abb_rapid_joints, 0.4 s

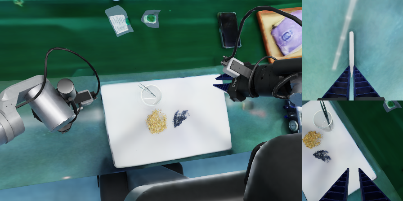R joints -32 -85 42 -130 -76 49 -97, 308 -194 125, 23 43 -87, 87 -49 -1, 23. L joints -47 76 -75 -113 62 60 102, 259 311 -9, -1 0 -100, -94 -35 0, 9. Camera 167 183 852, 13 -21 -97, -12 -97 19
T_ROB_R: MoveAbsJ [-32.4,-85.1,42.5,-130.3,-76.0,49.4,-96.9], vmax, fine, tool0;
T_ROB_R: g_MoveTo 22.7;
T_ROB_L: MoveAbsJ [-46.6,76.0,-74.6,-112.9,61.8,59.8,101.7], vmax, fine, tool0;
T_ROB_L: g_MoveTo 8.8;

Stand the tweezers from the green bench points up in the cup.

T_ROB_R: g_MoveTo 23.0;
T_ROB_L: MoveAbsJ [-47.5,77.9,-73.8,-115.2,63.4,61.0,101.4], vmax, fine, tool0;
T_ROB_L: g_MoveTo 0.1;
